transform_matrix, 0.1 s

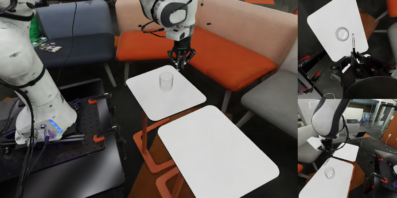R 592 108 201, -1 0 -100, 95 -30 -1, 18. Camera 221 -540 703, 21 68 -70, 94 -34 -5
matrix: 0.296 0.955 -0.010 0.592 0.955 -0.296 -0.001 0.108 -0.003 -0.009 -1.000 0.201; gripper: 0.018

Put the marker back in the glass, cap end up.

matrix: 0.315 0.947 -0.063 0.567 0.928 -0.321 -0.190 0.127 -0.201 0.001 -0.980 0.211; gripper: 0.000
